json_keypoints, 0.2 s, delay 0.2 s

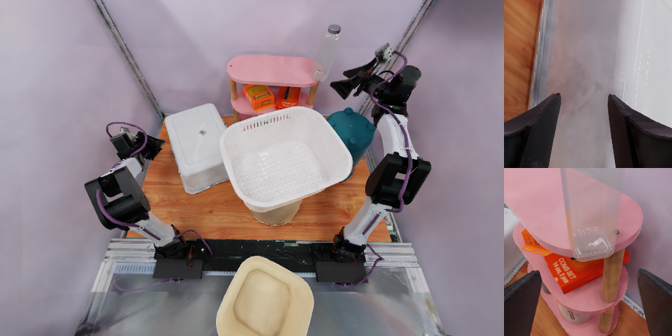R 539 -293 401, 67 73 9, 74 -67 -1, 85. L 428 454 140, 88 3 -48, 40 -61 69, 43. Camera -112 11 859, 51 2 -86, 2 -100 -2
{"right": {"points": [458.1, -380.9, 389.5, 499.9, -257.2, 401.2, 577.7, -328.3, 400.0]}, "left": {"points": [323.4, 450.6, 197.8, 441.1, 435.0, 161.7, 415.8, 473.3, 118.1]}}

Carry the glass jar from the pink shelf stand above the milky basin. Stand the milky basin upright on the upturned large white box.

{"right": {"points": [458.1, -380.9, 389.5, 500.0, -257.3, 401.2, 577.8, -328.4, 399.7]}, "left": {"points": [288.4, 388.1, 319.2, 402.3, 364.3, 275.9, 378.5, 407.7, 236.1]}}
